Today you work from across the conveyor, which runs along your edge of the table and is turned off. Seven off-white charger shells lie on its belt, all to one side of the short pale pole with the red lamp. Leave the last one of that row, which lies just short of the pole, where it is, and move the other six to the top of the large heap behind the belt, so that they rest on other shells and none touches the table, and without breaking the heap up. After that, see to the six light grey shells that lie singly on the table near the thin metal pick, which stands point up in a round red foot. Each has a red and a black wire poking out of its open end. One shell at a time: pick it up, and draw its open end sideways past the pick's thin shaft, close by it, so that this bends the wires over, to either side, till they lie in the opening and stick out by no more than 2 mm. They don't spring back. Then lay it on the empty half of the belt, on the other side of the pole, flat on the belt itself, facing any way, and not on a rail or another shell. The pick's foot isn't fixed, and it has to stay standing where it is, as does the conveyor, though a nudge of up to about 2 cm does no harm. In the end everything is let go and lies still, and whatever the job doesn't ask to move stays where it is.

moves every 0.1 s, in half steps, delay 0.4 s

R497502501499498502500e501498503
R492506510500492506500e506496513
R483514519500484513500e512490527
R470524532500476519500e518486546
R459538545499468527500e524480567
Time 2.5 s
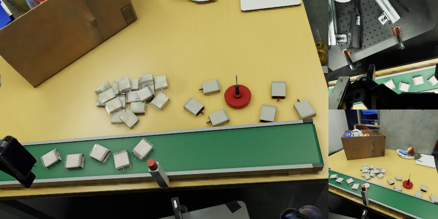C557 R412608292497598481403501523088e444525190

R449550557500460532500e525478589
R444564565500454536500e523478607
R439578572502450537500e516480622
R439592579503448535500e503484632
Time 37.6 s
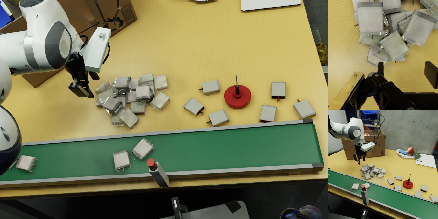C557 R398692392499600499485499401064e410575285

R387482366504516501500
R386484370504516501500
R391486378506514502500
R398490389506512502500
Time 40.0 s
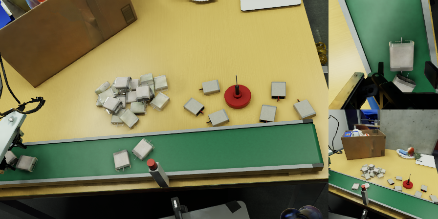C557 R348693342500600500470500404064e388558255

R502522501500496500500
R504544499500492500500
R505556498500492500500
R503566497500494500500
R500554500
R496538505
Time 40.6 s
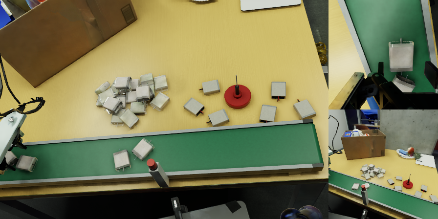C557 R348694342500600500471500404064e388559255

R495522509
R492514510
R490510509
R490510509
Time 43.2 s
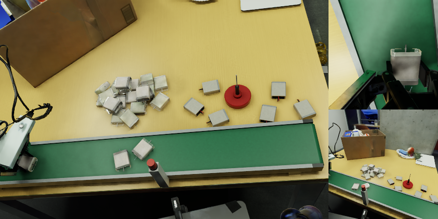C557 R348703342500600500474500403041e386563258

hold
hold
hold
hold
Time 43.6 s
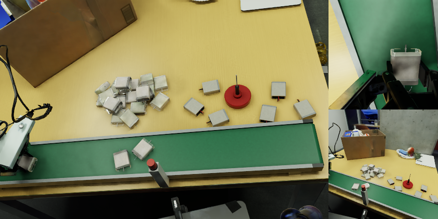C557 R348702342500600500474500403041e386563258

hold
R503472499
R504446499
R535422514498508499490
R564410528498518499490
R610430550498536499490
R642456567496550499490
R660482576496566499490
R664498583496574501490
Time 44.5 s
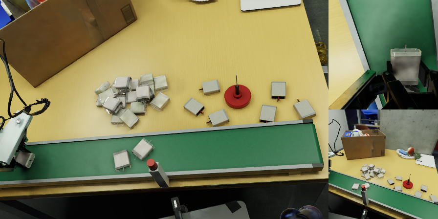C557 R351694345499600501472501404041e388559257

R659504586497582501490
R654506588498584499490
R650510593498586499490
R648512599499586497490
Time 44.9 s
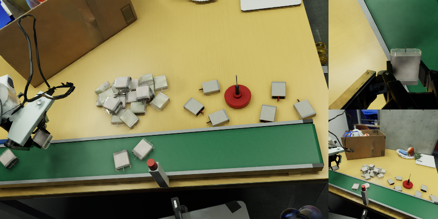C557 R374688356500600501447500415041e394555260

R645514607499584497490
R647516609499582497490
R648520612499574497490
R648522612499566497490
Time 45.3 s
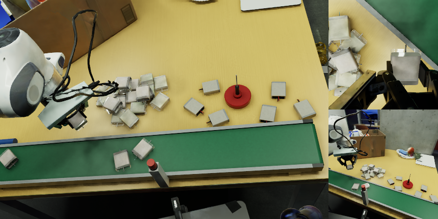C557 R400687368499600500417499445041e401557268

R628536601497550497490
R607546589497536497490
R560562565497520497490
R525570544497512497490
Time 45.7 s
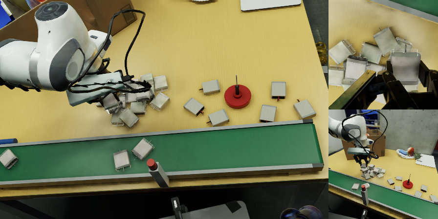C557 R421686379498600501403499476041e406562276

R497562528497506497490
R485546520
R485530518
R492520516
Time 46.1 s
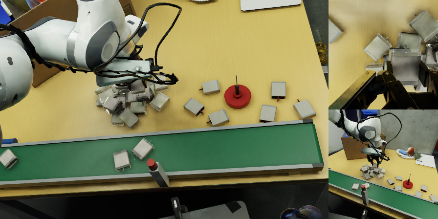C557 R439690390499600501400499493041e413570285

R495516513
R497516509
R500514506
R503508503
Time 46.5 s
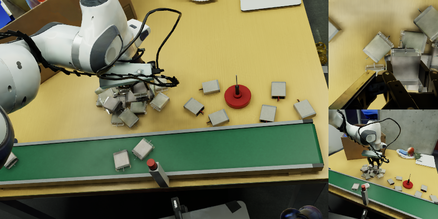C557 R438694391500600500400500494041e413575287

R502504501
hold
R501496498
R501496498
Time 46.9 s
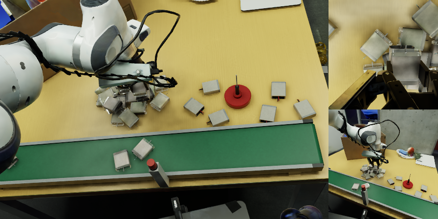C557 R437696392499600500400499496041e414577288

R501496496
R499498496
R499498496
R499498496
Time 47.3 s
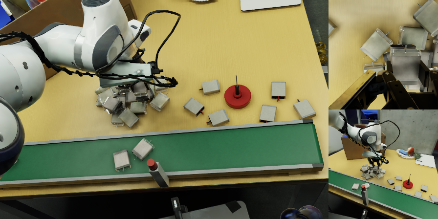C557 R437696393500600500400500495041e414577288

R499498496
R499498496
R499508496
R499518496
R499518496500500500514
R503516499502500501508
R506512502503502499508
R506508502
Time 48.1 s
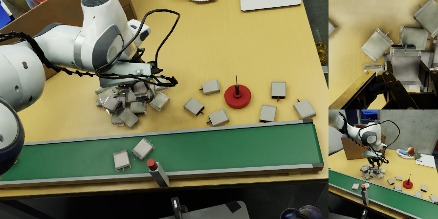C557 R437697392500600499400500495041e414577288

R507508504
R505508504
R505508504
R505506504
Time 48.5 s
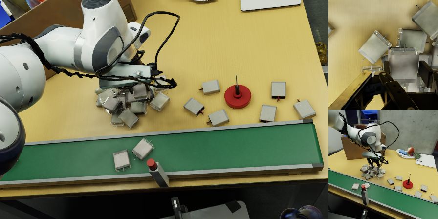C557 R436698392499600499400499495048e414578288

R501504503
hold
hold
hold
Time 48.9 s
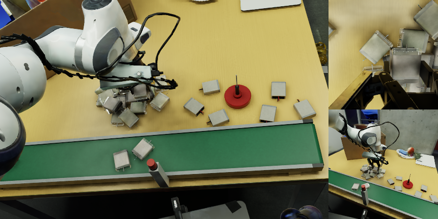C557 R437698392500600499400500496048e414578288

hold
R497476497
R498454495
R490436463500496500509
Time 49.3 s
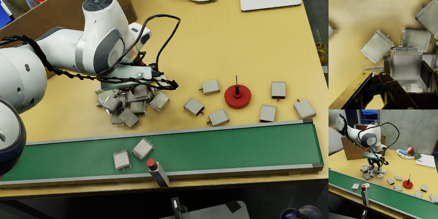C557 R437699392500600500400500496048e414578289

R482424428498494499509
R471436376497490501506
R461452335497484501500
R458468306497478501500
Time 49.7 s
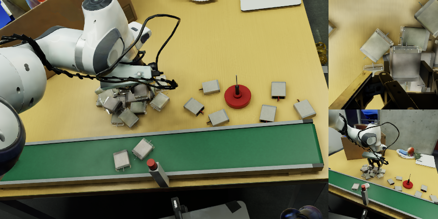C557 R437696393500600501400500496051e413575287

R457476293496476501500
R457478291497476501500
R460476294497476503500
R466480315498478506500
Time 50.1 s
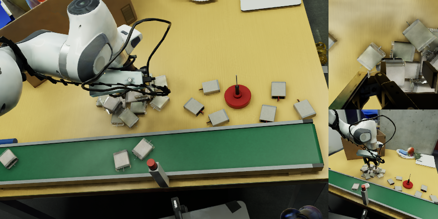C557 R432691378501600501400501493058e408564278

R470484335500480506500
R481498388500486506500
R488512430500488506500
R494508468502492507500
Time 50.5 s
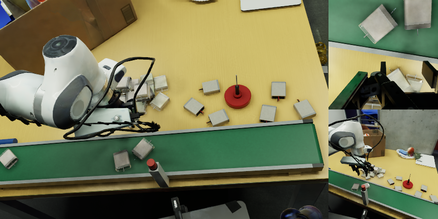C557 R425691351503600500401503483058e404551265

R499502491502494505500
R501494503502494505500
R502490507502494505500
R499490508502494505500
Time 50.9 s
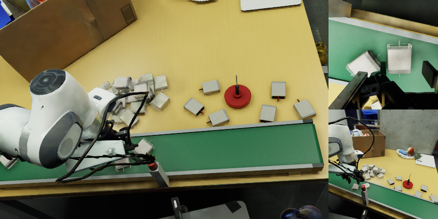C557 R423694336502600499402502479058e404545258

R499490508502496505500
R498490506500496506500
R496490505
R495492502
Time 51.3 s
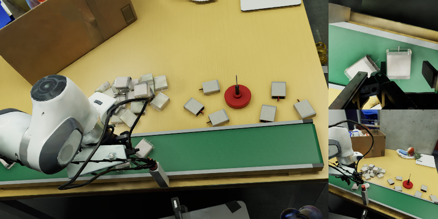C557 R423694335502600500402502478058e404545258

R494496500
R495500496
R498504495
R500504494
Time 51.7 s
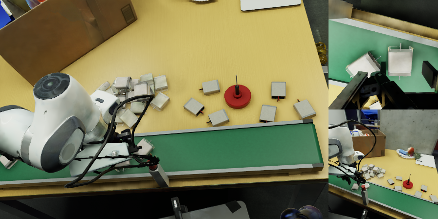C557 R424693336500600501403500476058e406544259

R501504496
R503502499
hold
R504502501
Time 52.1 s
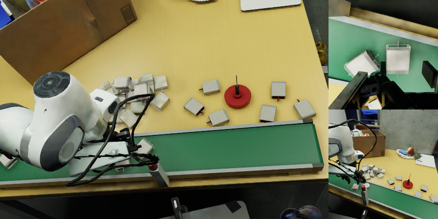C557 R423693336499600500403499476058e406543258

R504502501
R504502501
R504502501
R504502501
R504502501
R504502501
R504518501
R504536501501498498500
R501546503
R499552508
R497544514
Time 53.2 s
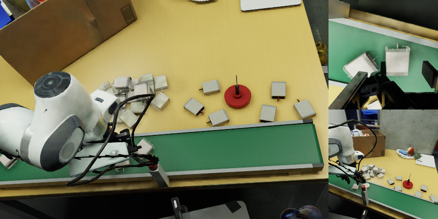C557 R423693336499600500403499476058e406544259

R496536518
R496524518
R496514518
R495506515
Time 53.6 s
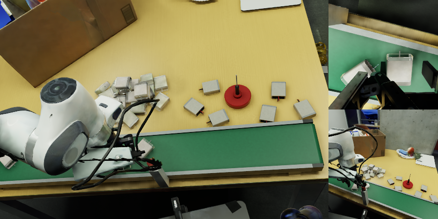C557 R423698334499600498403499476058e405546261

R495504515
R495502513
R496502511
R498502506
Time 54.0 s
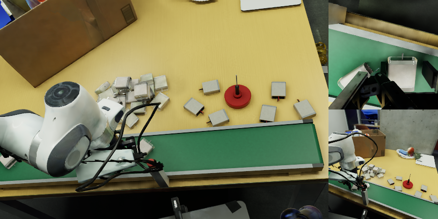C557 R424702334500600498403499476058e404549263

R499502504
hold
hold
hold
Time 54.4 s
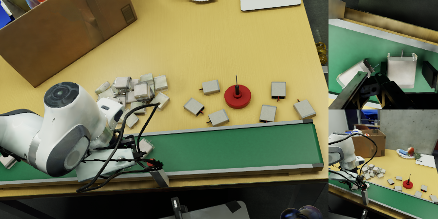C557 R423702336500600500403500475058e404549264

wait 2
R500500500500500500460
R501500498500500500460
R500500500500500500460
R501500498500500500460
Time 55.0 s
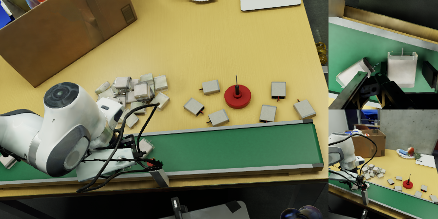C557 R423702336500600500403500475058e404549264

R501500498500500500460
R501500498500500500460
R501500498500500500460
hold
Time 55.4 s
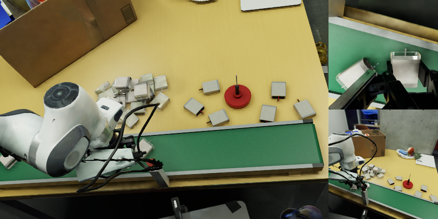C557 R423702336500600500403500475041e404550264

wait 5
R500476500
R499454502
R495428526500488500490
R486406546500478500490
R472414583497456503490
R462434618495436502490
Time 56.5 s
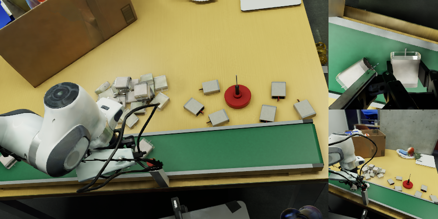C557 R423702337500600500403500475041e404549263

R461460645495416502490
R470482661494406498490
R475504667495408496490
R477518667494412494490
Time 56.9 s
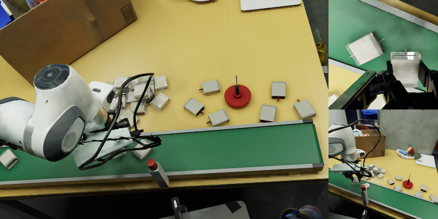C557 R420691347500600502410501457041e406547263

R479536643494436494490
R481548618494456494490
R487558576494476494490
R492560542494486494490
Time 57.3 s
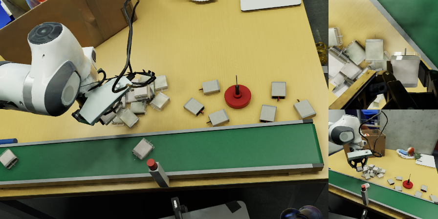C557 R415686370497600503438501421041e409554271

R495544520494492494490
R496524507493496496490
R495506502495496496490
R496498501
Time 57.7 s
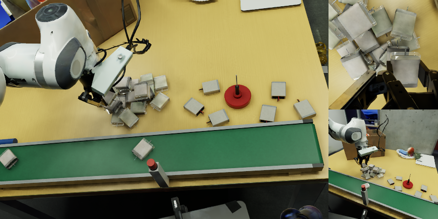C557 R413693384498600502452501412041e410565281

R497496497
R499498496494498498490
R501498496
hold
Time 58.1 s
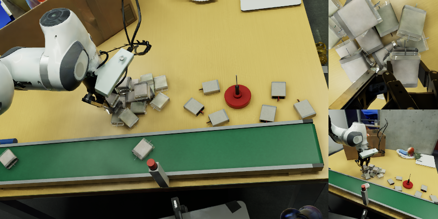C557 R413696386499600502453501412041e410569283

hold
hold
hold
hold
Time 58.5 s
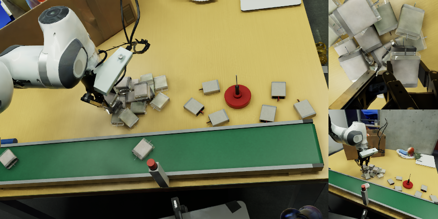C557 R413695385499600500455500411041e410569283

hold
hold
hold
R500510500
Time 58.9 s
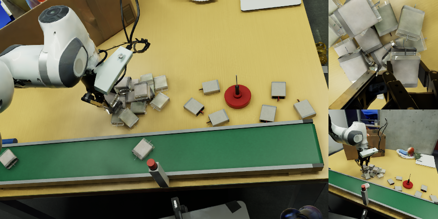C557 R413696385499600499455499411041e410569283

R500520500
R500520500500500500514
R499516502500500500508
R497508503502500501508
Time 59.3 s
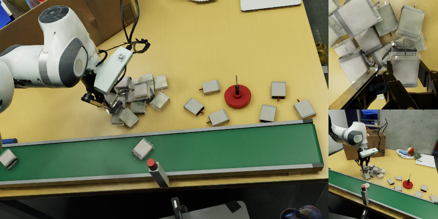C557 R413696385500600500454499411041e410570283

R496504505
R497500503
R497500503
R497502503
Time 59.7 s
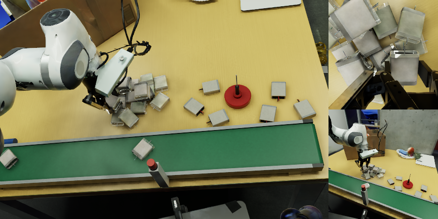C557 R413698385501600499454499411048e410571284

R497502503
R497502503
hold
hold
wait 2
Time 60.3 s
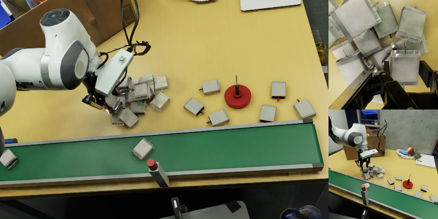C557 R413698385500600499455500411048e410571284

R497476497
R493452496
R461436478500504500516
R429424459498506499516
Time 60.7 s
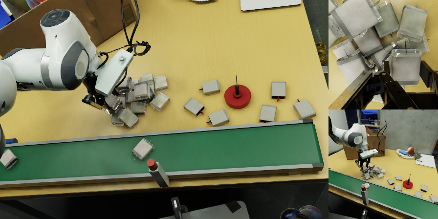C557 R413698386500600500454500411048e410571283

R387438430496510499512
R360456403495512496500
R350474389495516496500
R353484386496518494500
R359486393498520493500
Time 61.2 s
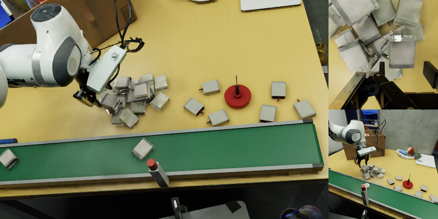C557 R404691385498600502452501412065e407567280

R365486401498522493500
R365484405499524496500
R366484410499524496500
R365484412499522496500
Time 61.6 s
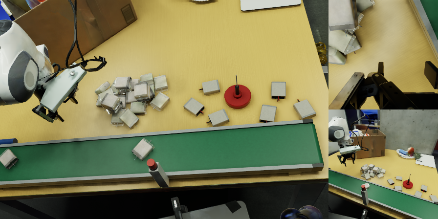C557 R377690371498600500445499417064e398564271

R362486415499522496500
R373492425499518496500
R387502436499514496500
R429524459500510494500
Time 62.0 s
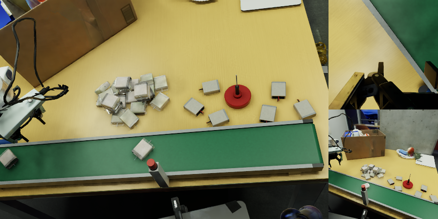C557 R353690358498600500435498424064e389563262

R465542479498508493500
R493538496498504493500
R502526505
R502510507
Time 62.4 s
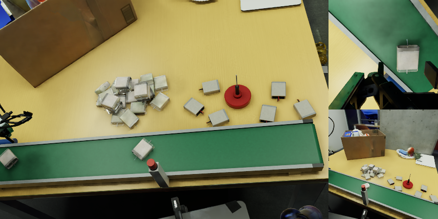C557 R333689346497600501430499429064e384565255

R500500506
R499496504
R499496502
hold
